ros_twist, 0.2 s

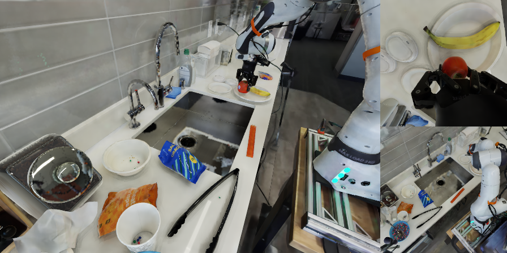R 455 -438 210, 0 2 -100, -87 49 1, 70. Camera 272 637 677, 35 -72 -60, -88 -48 6

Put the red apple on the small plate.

twist: {linear: {x: 0.155, y: 0.021, z: 0.058}, angular: {x: 0.00, y: 0.00, z: 0.00}}
gripper: {position: 0.053}
